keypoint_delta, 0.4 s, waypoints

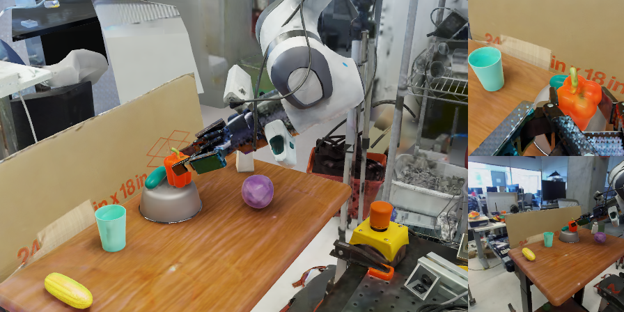R -96 462 918, -88 48 6, 5 -4 100, 47. Camera 559, 0 44 90, 100 0 0

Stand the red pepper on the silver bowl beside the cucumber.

R493492497500495543498500462
